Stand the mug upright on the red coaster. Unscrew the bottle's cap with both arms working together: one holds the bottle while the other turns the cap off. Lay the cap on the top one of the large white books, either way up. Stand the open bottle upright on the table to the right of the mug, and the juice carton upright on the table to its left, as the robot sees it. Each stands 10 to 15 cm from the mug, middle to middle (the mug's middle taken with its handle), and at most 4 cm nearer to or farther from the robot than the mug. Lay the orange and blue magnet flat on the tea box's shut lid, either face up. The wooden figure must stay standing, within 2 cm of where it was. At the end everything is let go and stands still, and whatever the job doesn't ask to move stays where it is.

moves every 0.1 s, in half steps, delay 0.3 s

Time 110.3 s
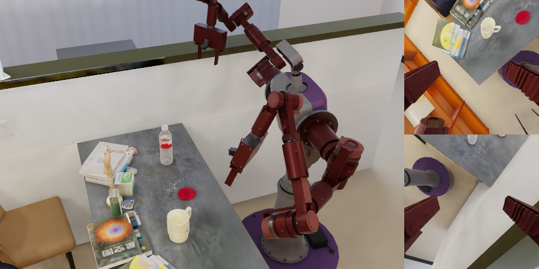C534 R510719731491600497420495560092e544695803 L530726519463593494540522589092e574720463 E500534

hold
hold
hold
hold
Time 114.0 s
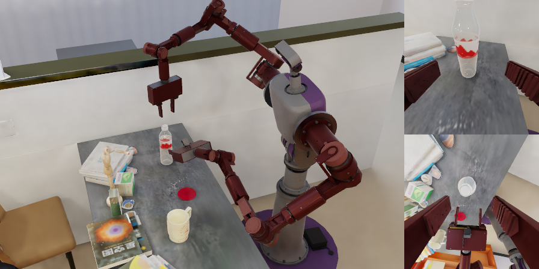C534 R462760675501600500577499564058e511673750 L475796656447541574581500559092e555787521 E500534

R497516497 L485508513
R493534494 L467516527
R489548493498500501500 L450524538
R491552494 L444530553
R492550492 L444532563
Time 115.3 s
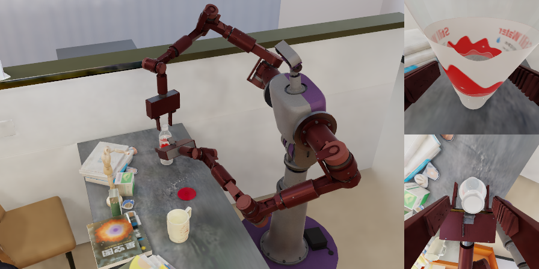C534 R458778673500600499577501564058e505679748 L457806675447541574581500558082e548780542 E500534

L500500500500500500488
L500500500500500500488
L500498500500500500488
hold
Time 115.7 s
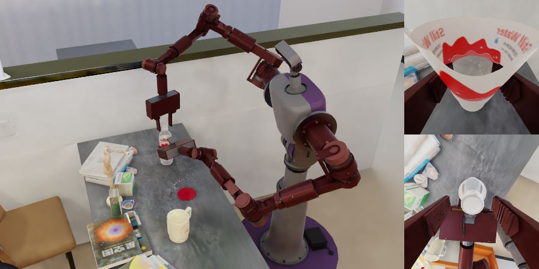C534 R458778673500600499577501564058e505679748 L457806676447541575582500558053e547779542 E500534

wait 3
R502502500500500500483
R502504500500500500483
R502502500500500500469
R502502500500500500474
R500500500500500500488
R500500500500500500488
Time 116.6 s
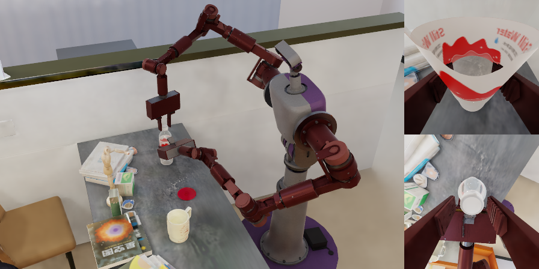C534 R459779673500600499577501564031e505679748 L457806676447541575582500558053e547779542 E500534

R500500500500500500488
R500500500500474500490
R500500500500448500490
R500500500500418502490
R500500500500396502490
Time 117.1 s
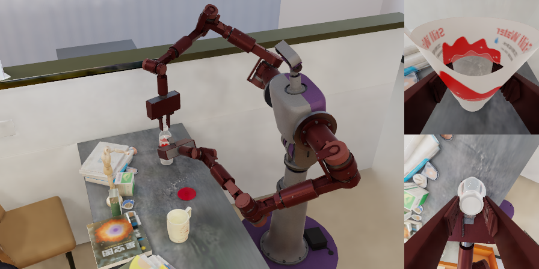C534 R459779673500600500572500570030e505680749 L457807676447541574582500558053e547779542 E500534

R500500502502392500490
R500500500502392500490
R500498500500396500490
R500494500500400500490
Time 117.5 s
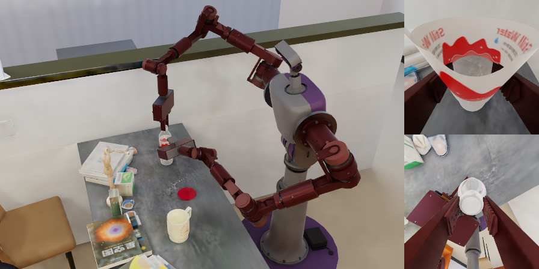C534 R459779673499600500507500600030e504683750 L457807676447541574581499558053e547779542 E500534

R500492500500416500490
R500492500500430500490
R500490500500448500490
R500488500500464500490
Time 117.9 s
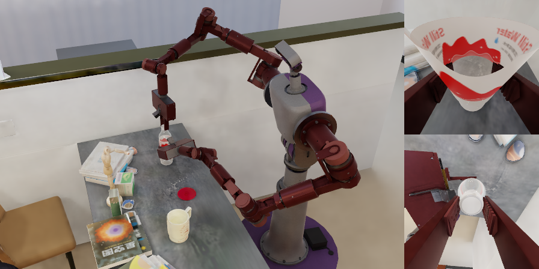C534 R459778673499600500438500578030e503686752 L457807675447541574581499558053e547779542 E500534

R502482500500484500490
R500476500
R500476500
R500480498
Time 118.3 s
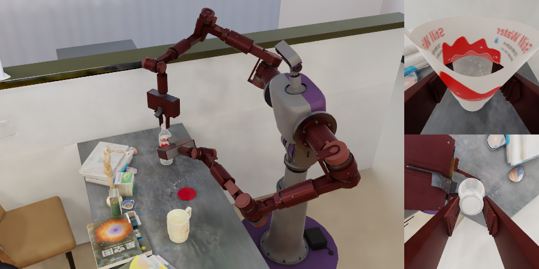C534 R459776673499600500418499557030e503687752 L457806676447541574581499558053e547779542 E500534

R500488500
R500496500
hold
hold
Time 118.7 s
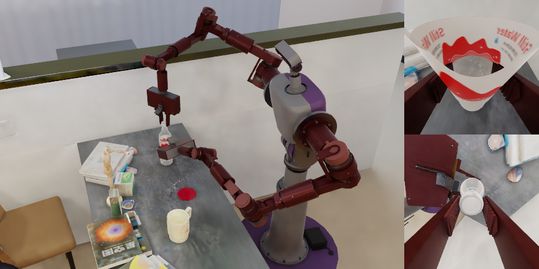C534 R460773673500600500418500558030e503686752 L457806676447541574582500558053e547779542 E500534

R494500499497504497490 L500496500
R488502497494510492490 L500492500
R458516488489524487490 L504490493
R430530481485534484490 L508490485500498500490
R407542478486540489490 L514494475
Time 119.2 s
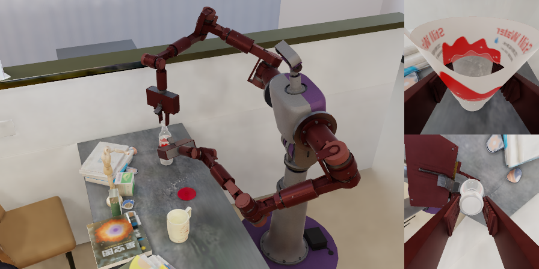C534 R458772672501600497420503560030e502688751 L457806675447541574581500558053e547779541 E500534

R393550475489540493490 L516496465500498502490
R387552474494538499490 L523500456
R387550472497536505490 L528502449
R386548469501534513490 L530502441e517512434
